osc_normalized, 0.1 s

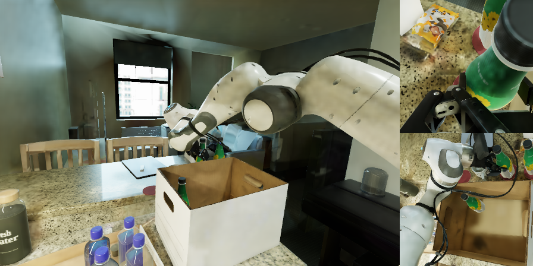R 806 4 222, 19 -58 -79, -94 -34 2, 62. Camera -7 479 549, 86 -48 -19, -48 -87 4

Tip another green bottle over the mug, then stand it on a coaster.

[0.000, 0.000, 0.000, 0.000, 0.000, 0.000, 0.51]
